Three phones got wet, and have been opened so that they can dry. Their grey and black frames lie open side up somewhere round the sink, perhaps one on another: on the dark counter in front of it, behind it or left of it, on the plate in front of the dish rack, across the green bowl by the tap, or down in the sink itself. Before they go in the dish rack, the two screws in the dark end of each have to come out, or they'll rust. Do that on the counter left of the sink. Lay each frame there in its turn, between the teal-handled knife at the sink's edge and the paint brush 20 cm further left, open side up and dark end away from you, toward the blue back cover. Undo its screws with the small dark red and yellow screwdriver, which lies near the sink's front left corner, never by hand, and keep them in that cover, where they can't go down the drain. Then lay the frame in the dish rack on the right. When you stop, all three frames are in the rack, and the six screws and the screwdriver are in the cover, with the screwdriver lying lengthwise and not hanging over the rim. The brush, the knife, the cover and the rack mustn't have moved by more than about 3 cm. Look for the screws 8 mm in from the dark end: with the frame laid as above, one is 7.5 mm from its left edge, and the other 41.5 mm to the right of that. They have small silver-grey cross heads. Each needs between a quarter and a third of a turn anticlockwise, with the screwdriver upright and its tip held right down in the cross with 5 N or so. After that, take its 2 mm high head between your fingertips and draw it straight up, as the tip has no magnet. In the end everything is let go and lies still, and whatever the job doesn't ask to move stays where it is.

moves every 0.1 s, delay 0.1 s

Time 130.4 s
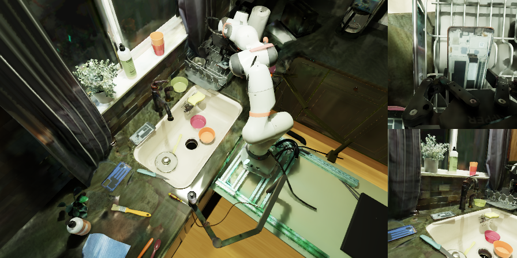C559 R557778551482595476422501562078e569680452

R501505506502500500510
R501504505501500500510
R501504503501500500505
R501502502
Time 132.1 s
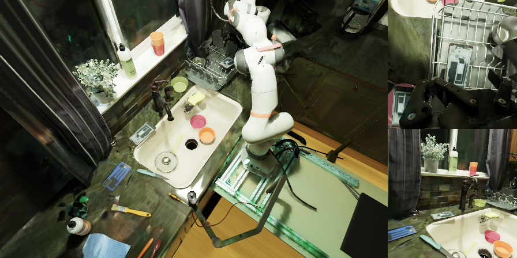C559 R562751555479596481415491551088e574674448

R527493498503473500500
R528493499504472500500
R530493500504472500500
R531494500505472500500
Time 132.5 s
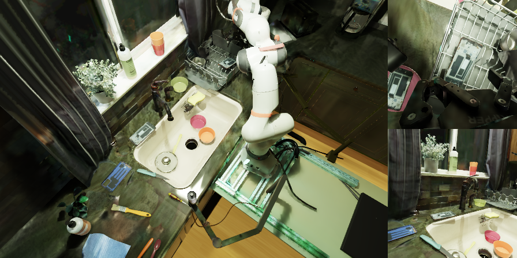C559 R569750556481596482405486526088e577674449

R532494501505472500500
R533495502505472500500
R533495503505472500500
R533495504506472499500
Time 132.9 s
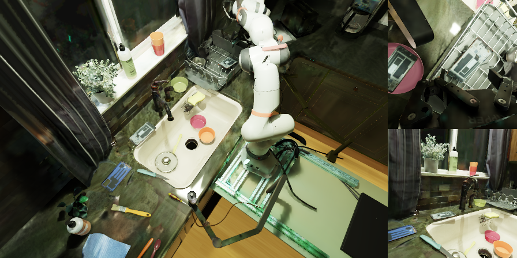C559 R577750556482597483402482498088e580674449

R532496505506471499500
R532497506506471499500
R532497506506471499500
R533497507506472499500
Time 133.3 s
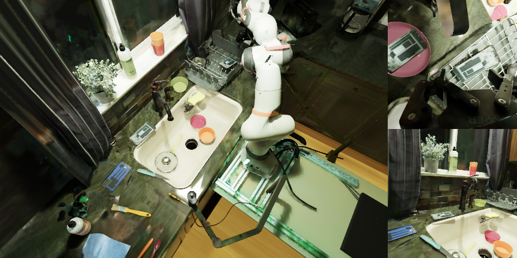C559 R586751557484597484407480469088e583674450

R533497507506472499500
R533497507505472499500
R533498508505472498500
R534498509505472498500
